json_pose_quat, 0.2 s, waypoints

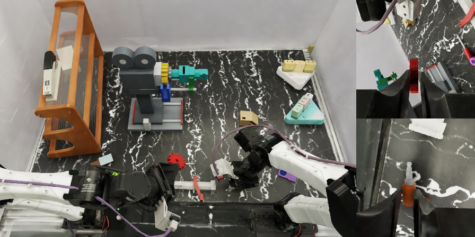R 108 -168 24, -23 45 -86, 96 25 -12, 17. L 90 34 213, 36 -78 -51, -27 44 -86, 12. Camera -172 -4 921, 52 4 -85, 2 -100 -4
{"right": {"position": [0.108, -0.168, 0.024], "rotation": [0.239, -0.600, -0.755, -0.111], "gripper": 0.017}, "left": {"position": [0.090, 0.034, 0.213], "rotation": [0.091, -0.210, 0.844, -0.485], "gripper": 0.012}}

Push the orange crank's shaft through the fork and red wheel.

{"right": {"position": [0.110, -0.167, 0.064], "gripper": 0.000}, "left": {"position": [0.115, 0.038, 0.228], "rotation": [0.090, -0.324, 0.787, -0.518], "gripper": 0.000}}
